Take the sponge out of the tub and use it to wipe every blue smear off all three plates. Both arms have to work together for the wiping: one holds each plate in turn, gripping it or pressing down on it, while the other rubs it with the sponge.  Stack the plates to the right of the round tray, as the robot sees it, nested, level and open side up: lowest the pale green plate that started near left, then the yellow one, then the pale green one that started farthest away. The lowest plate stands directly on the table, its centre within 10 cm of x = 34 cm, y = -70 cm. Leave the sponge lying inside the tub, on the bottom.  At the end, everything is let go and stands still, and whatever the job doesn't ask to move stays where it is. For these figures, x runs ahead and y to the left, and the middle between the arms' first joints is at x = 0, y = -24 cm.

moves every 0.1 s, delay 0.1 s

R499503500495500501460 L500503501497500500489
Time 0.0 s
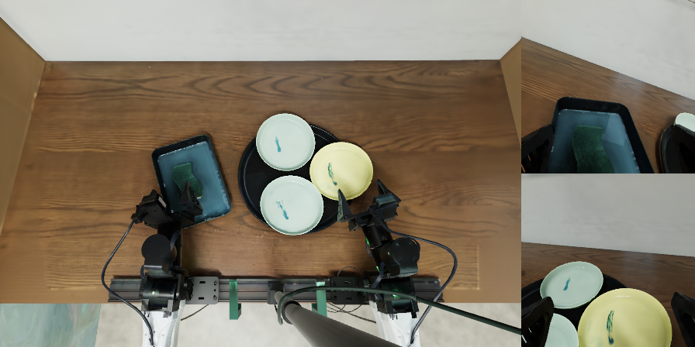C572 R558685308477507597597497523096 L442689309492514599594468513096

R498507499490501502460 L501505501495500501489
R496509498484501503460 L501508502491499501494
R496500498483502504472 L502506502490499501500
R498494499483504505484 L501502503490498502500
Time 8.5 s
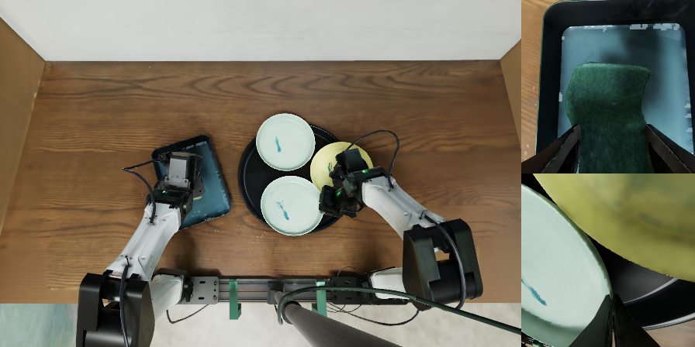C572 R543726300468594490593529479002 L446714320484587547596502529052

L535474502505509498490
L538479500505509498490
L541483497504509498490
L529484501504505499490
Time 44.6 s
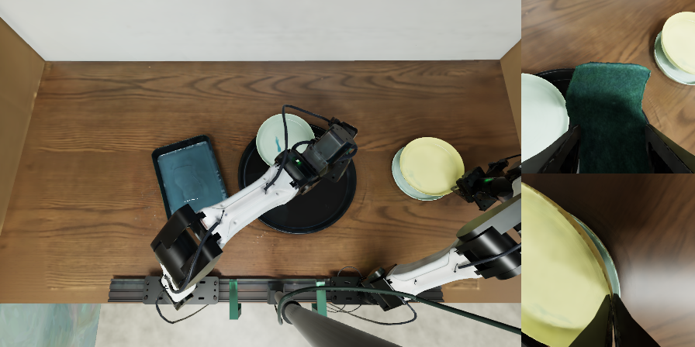C572 R638720315485596525560529425002 L548688331550574545577485439051

R488518493498499506499
R488518493498499506499
R488517493498499506499
R490514495499499505499
R495508498500499503499
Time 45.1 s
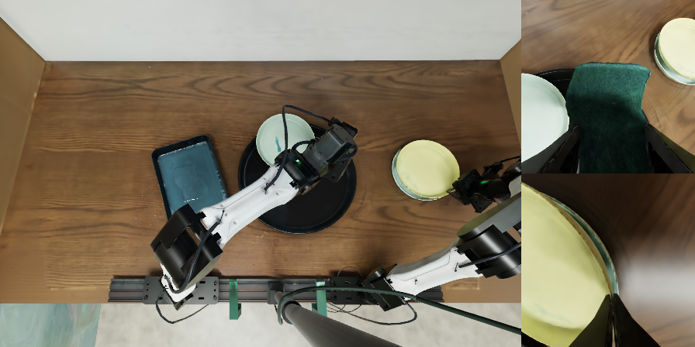C572 R636723314482596523559529425002 L548688331550574545577485439051

R498503499
hold
hold
hold
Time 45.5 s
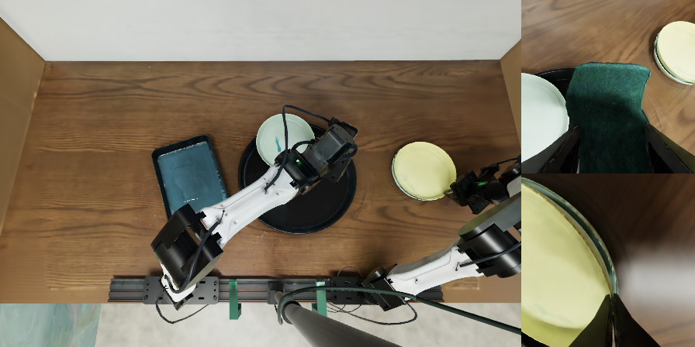C572 R635725314480595523559531425002 L548688331550574545577485439051

hold
R500500500500500500527 L496503501
R500500500500500500527 L492505503501500501490
R502490497500500500517 L485509504502500503490
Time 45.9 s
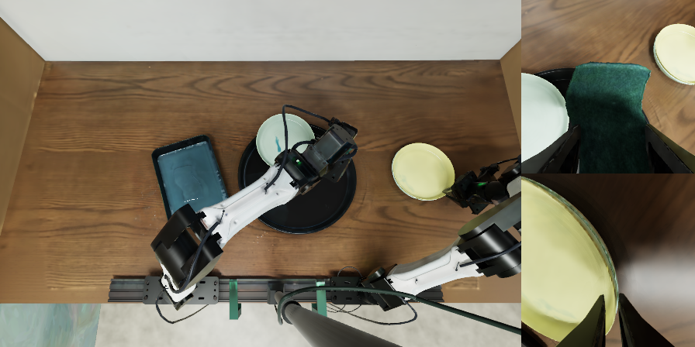C572 R635725314480595524559531426028 L548688331550574544577485438051

R505480494 L478514506503500504490
R495470497500498499500 L473518505502500506490
R488461505503496496500 L471515504503500506490
R491463510505496494500 L479505502503500503490
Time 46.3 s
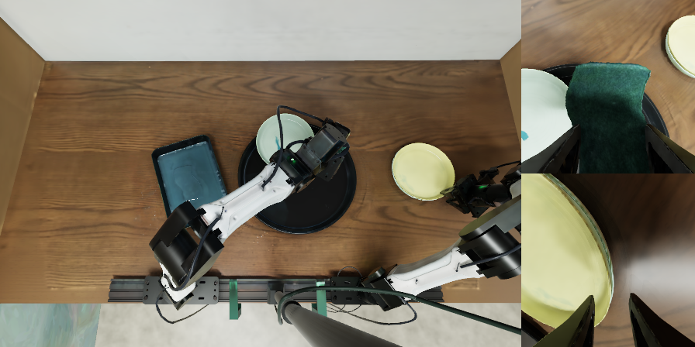C572 R633723311475595521557532424029 L543693333547576545578488438051

R481471514505495494500 L481501500503500503490
R468485515503494497500 L482498501504500502490
R456492515502494499500 L479500502504500502490
R468492512502496499500 L481500501503499502490
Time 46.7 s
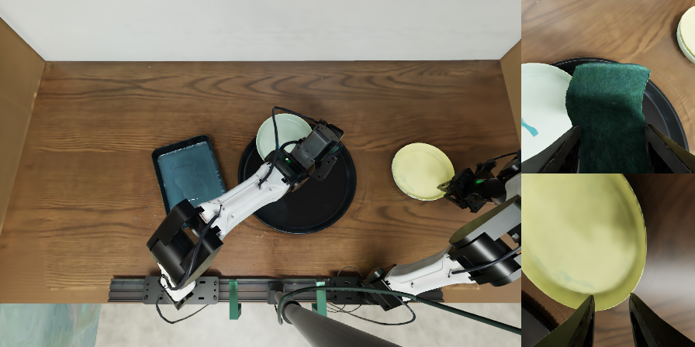C572 R625717314477595523563532430029 L540696334545577545578491437051

R470490512503498499500 L481501500503499502490
R468491513503498498500 L482500500504500502490
R459492515503496498500 L479501501504499502490
R468491512503497499500 L481500501503499502490
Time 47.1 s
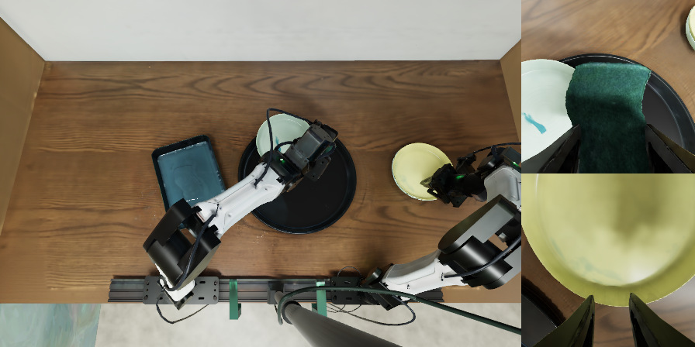C572 R614717317476594523567534434029 L536698335544577546577493437051

R469491512503498499500 L481500501503499502490
R467492513503498499500 L480500501504499503490
R459492515503497499500 L478502502504499503490
R469492511502498499500 L481500501504499502490
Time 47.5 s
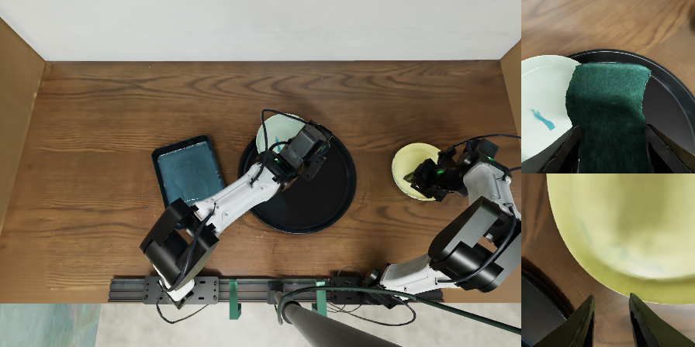C572 R603718321474594524571535439029 L533700336543577547577496437051

R469492510502499499500 L481501501504499503490
R467493512503499499500 L480501501504499503490
R459493514503497499500 L478502502504499503490
R470493510 L480500502504498503490
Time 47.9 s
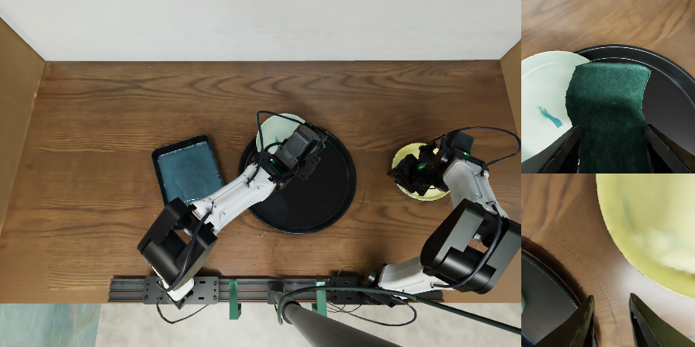C572 R592718325473593524574536444029 L530702337541577548577498436051

R470493510502499499500 L480500501504498503490
R467494511503499499500 L480500501504499503490
R460494513503497499500 L477502502504498504490
R471493509 L480501502504498503490
